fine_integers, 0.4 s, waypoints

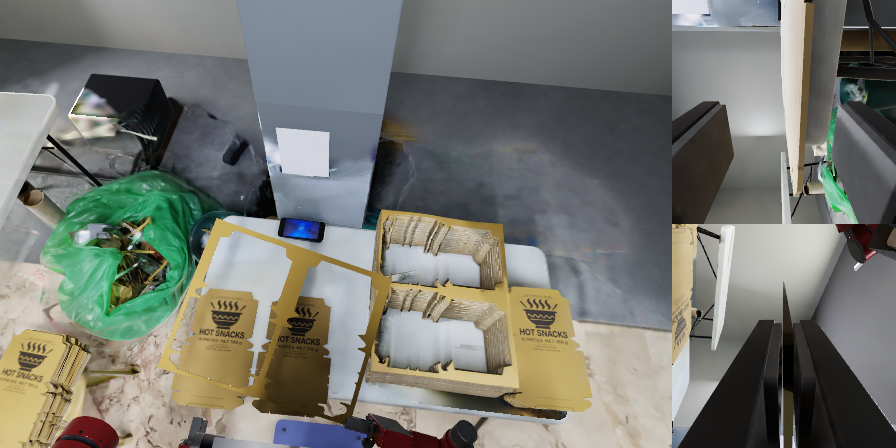R 164 -84 195, 12 97 22, -31 -17 94, 5. L 129 350 19, 100 0 -5, -5 0 -100, 46. Camera 77 -28 1398, 49 3 -87, 10 -99 2
16356,-8427,19486,-1448,17785,21824,464,12922,34961,1916,-12440,12424,-11839,4582

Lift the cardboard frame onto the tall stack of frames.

20512,-11072,24349,1867,15416,18920,0,12896,34972,1910,-12437,12432,-11843,4595
